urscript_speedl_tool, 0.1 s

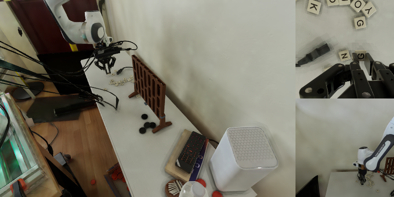R -274 531 813, 2 100 -3, -88 0 -47, 18. Camera 568, -2 69 72, 100 3 0

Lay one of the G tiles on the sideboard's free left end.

speedl(in_tool([-0.036, 0.034, 0.038, -0.03, 0.00, -0.43]), a=5)
rq_move(254)
